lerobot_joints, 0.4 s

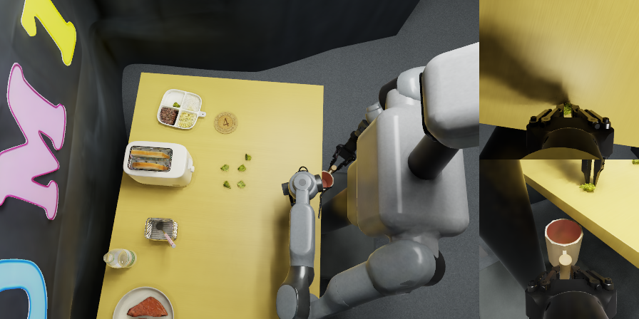R joints 51 -67 -145 102 -14 19 -29, 38 -169 -84, 40 58 -71, 82 -57 0, 22. L joints 17 -65 65 -110 -143 -13 -70, 177 -82 13, -11 -26 -96, 32 -92 21, 16. Camera 391 251 1391, 3 -28 -96, -100 -9 0
{"right_j1.pos": 50.9, "right_j2.pos": -66.9, "right_j3.pos": -145.4, "right_j4.pos": 102.1, "right_j5.pos": -13.5, "right_j6.pos": 18.7, "right_j7.pos": -29.2, "right_grip.pos": 25, "left_j1.pos": 17.5, "left_j2.pos": -64.8, "left_j3.pos": 64.6, "left_j4.pos": -110.2, "left_j5.pos": -143.5, "left_j6.pos": -13.4, "left_j7.pos": -69.9, "left_grip.pos": 17}

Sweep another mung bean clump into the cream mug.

{"right_j1.pos": 50.9, "right_j2.pos": -66.9, "right_j3.pos": -145.4, "right_j4.pos": 102.1, "right_j5.pos": -13.5, "right_j6.pos": 18.7, "right_j7.pos": -29.2, "right_grip.pos": 0, "left_j1.pos": 19.6, "left_j2.pos": -67.7, "left_j3.pos": 67.5, "left_j4.pos": -111.2, "left_j5.pos": -144.1, "left_j6.pos": -17.1, "left_j7.pos": -68.9, "left_grip.pos": 18}
